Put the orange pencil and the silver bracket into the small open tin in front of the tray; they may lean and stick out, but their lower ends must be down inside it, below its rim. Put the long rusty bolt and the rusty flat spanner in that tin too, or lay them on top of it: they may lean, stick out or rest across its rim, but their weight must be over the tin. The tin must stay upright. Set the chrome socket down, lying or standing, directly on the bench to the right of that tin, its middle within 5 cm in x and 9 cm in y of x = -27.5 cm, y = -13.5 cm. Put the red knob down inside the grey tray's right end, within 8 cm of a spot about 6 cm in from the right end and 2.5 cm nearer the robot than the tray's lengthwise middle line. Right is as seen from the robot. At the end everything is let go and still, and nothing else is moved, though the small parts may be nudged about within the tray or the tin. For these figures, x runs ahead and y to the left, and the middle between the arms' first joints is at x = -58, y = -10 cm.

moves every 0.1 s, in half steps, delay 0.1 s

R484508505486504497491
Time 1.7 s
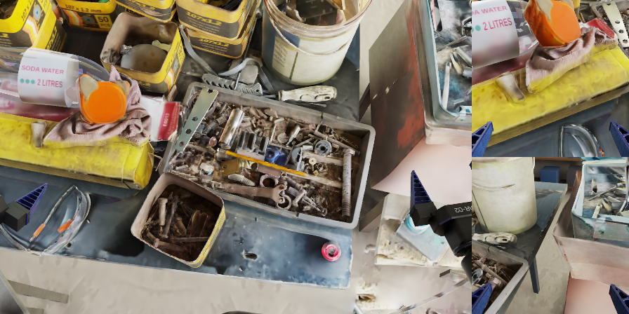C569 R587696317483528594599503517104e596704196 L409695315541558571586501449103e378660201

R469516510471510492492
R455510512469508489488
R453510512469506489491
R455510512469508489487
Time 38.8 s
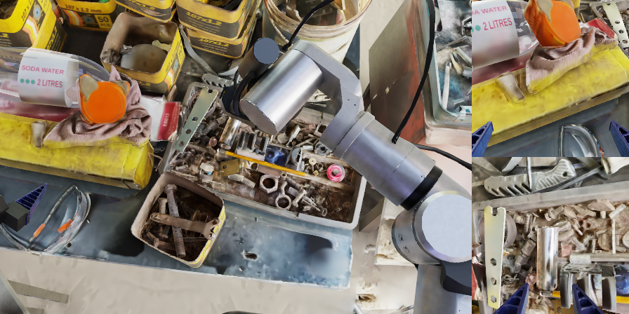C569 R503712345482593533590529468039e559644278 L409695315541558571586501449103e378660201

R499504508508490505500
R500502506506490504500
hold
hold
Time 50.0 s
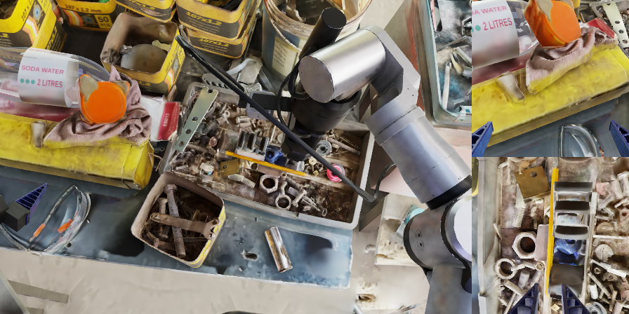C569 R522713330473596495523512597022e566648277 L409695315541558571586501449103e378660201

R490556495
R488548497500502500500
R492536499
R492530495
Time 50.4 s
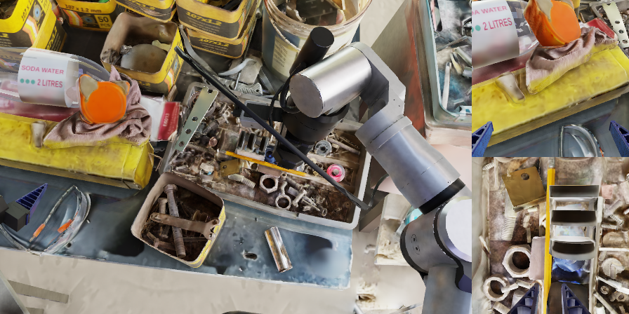C569 R520722329473596495525512596022e566652277 L409695315541558571586501449103e378660201

R492526497
R494522498
R496516500
R500510500
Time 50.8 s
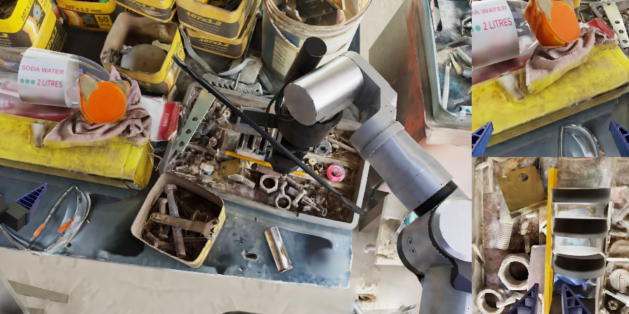C569 R518727329473596495525512596022e566655277 L409695315541558571586501449103e378660201

R500510500
R498512500
R496514500
R498514500
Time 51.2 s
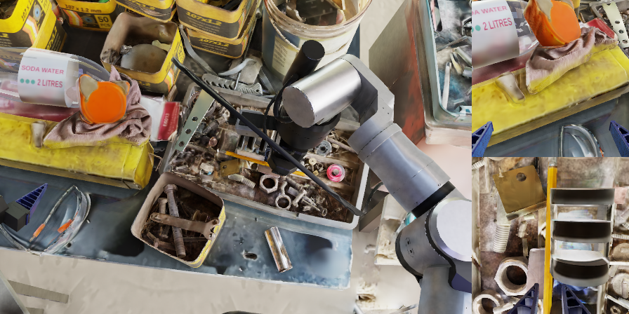C569 R517729329473596495525512596022e565656277 L409695315541558571586501449103e378660201

R500510500
R500506500500502498478
R500506500500500498478
R502504502500500500491
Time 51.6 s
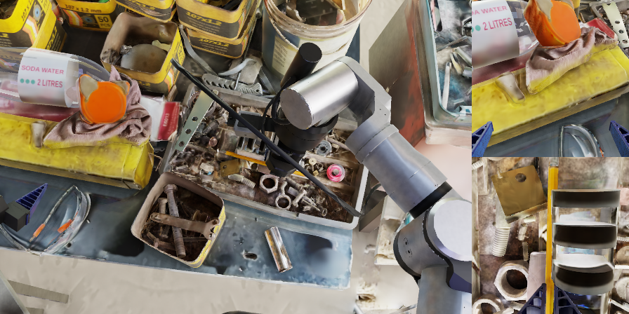C569 R517730328473596495525512596008e565656277 L409695315541558571586501449103e378660201

R502504504500500500493
R502504504502500500493
R502504504502502500493
R502504502
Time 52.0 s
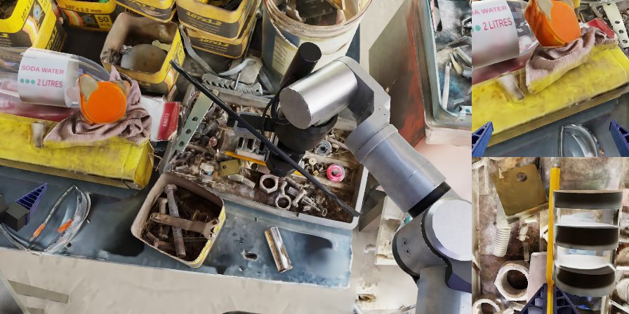C569 R517730328473596495525512596007e564656277 L409695315541558571586501449103e378660201

R502504502
R502504504
R502504504
R502504502
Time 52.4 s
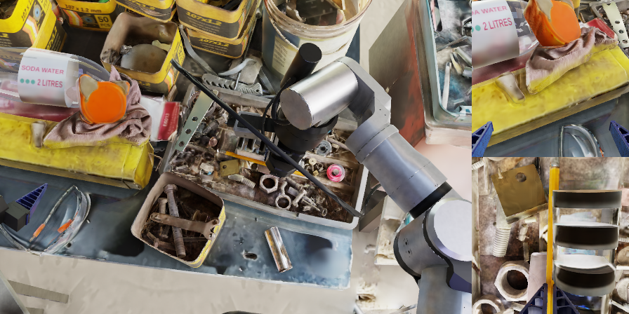C569 R517730328473596495525512596007e565656277 L409695315541558571586501449103e378660201

R502504502
R502504504
R502504504
R502504502
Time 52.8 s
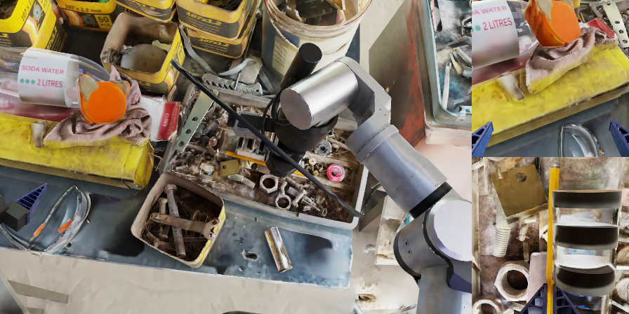C569 R517730328473596495525512596007e565656277 L409695315541558571586501449103e378660201

R502480500
R500458498
R497428492500492496493
R493414483501486492493
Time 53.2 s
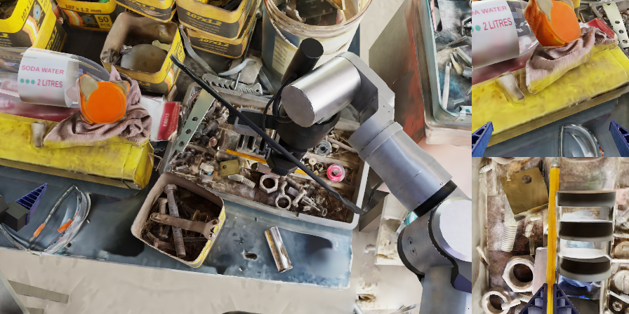C569 R517725327474596494525512596007e565653277 L409695315541558571586501449103e378660201

R486410477503480488493
R484412469503476486493
R482424471501474486493
R484438475501476484493
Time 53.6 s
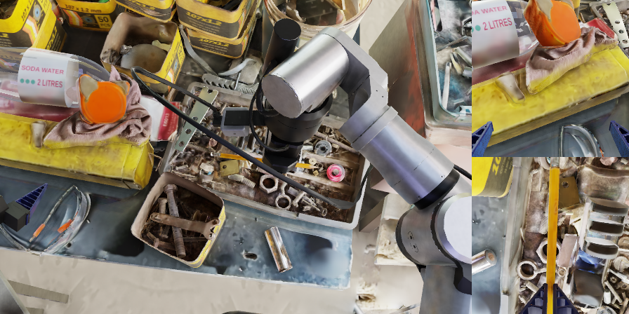C569 R515707322484598492511510599007e561643277 L409695315541558571586501449103e378660201

R493468487501488490493
R498490498
hold
hold
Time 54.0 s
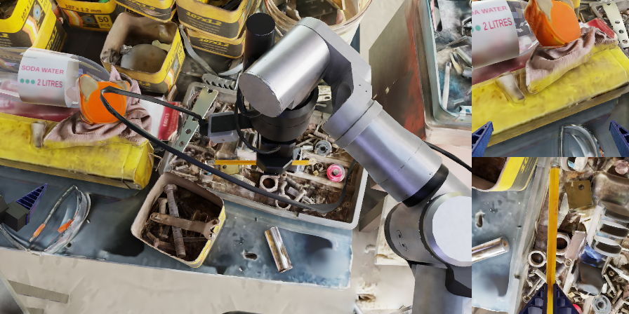C569 R513701319490599491503509600007e556639277 L409695315541558571586501449103e378660201

hold
R479498486500490494493
R456496472501480488493
R441496465503480488493
R443494465503484490493
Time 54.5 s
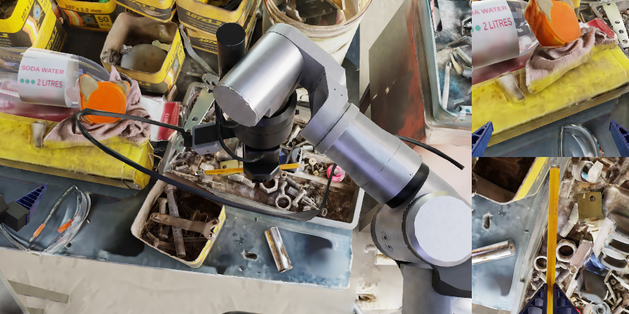C569 R509701316495599491497509600007e552638277 L409695315541558571586501449103e378660201

R445494464501484492493e449474490
R443498463501484490493e443472485
R446500472505484488493
R450500472503486492493
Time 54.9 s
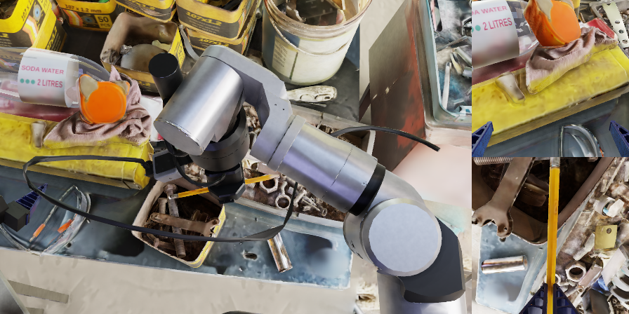C569 R497700309503600491486509599007e541634275 L409695315541558571586501449103e378660201

R464510479501488492493
R469520484500490494493
R475520484500492494493
R485520493
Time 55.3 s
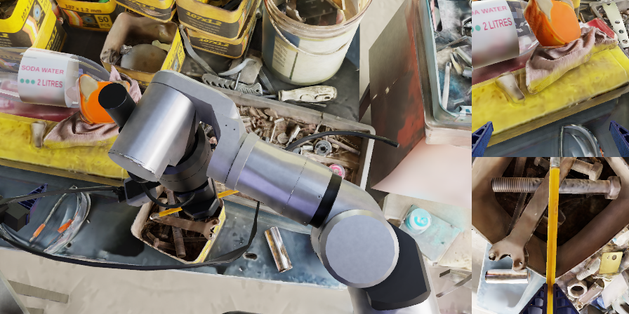C569 R487703303510599493476509597007e530635272 L409695315541558571586501449103e378660201

R492520495e494498498
R496520498e502496500
R498514502
R498508500
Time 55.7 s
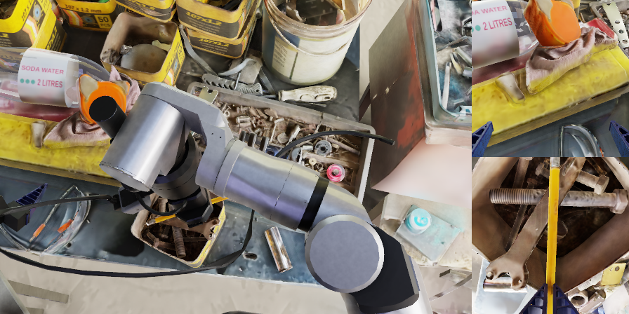C569 R485706302511599493475509596007e528636272 L409695315541558571586501449103e378660201

R496508498
R498512498
R496514498
R496514498
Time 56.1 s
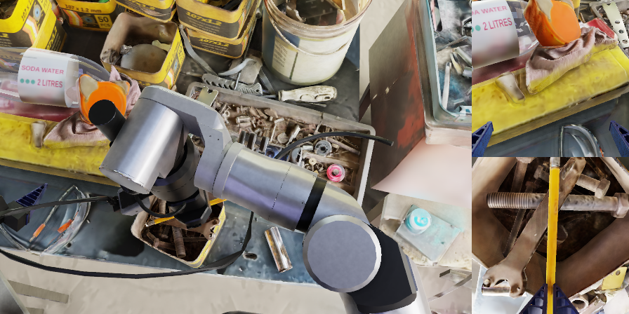C569 R485708301511599493475509596007e528636272 L409695315541558571586501449103e378660201

R498510500
R500506500502500500514
R498502500502500502513
R500500500500500502510
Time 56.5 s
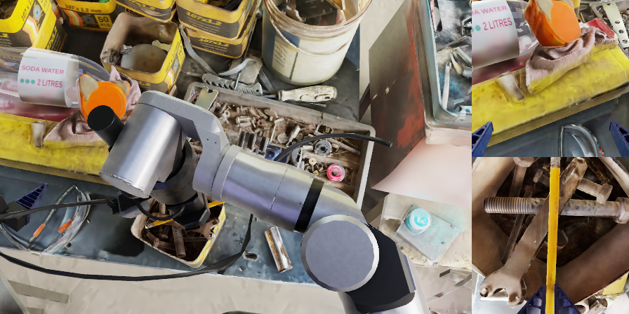C569 R484710301511599494475509596009e528637272 L409695315541558571586501449103e378660201

hold
hold
hold
R500472502
R498444502
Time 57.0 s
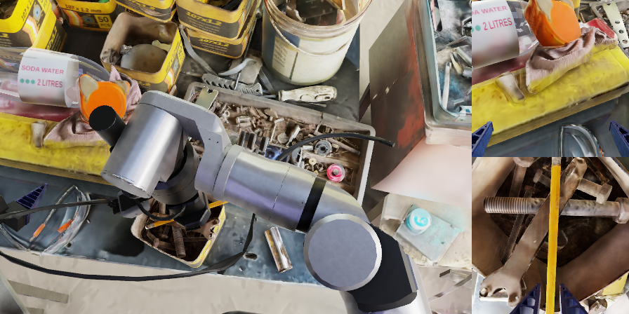C569 R484709301510599493475509596019e528636272 L409695315541558571586501449103e378660201

R508430503502506500500
R522432500500510500500
R528436500500510500500
R544458498502512500500
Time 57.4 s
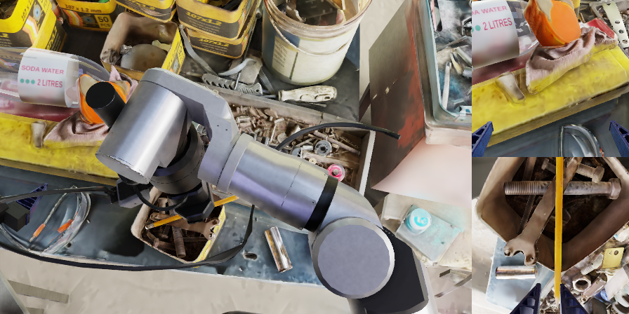C569 R487696301510599493479509597019e530630271 L409695315541558571586501449103e378660201

R561478493502512500500
R569490489500512500500
R541496491498506500500
R543496493500506500500
